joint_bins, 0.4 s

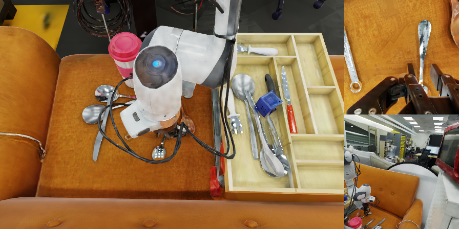R joints 12 84 -8 -87 37 165 0, 527 -5 22, -6 1 -100, 45 89 -2, 28. Camera 776 -18 634, -45 7 -89, 17 99 0

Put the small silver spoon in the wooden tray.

128 131 128 131 128 127 129 83
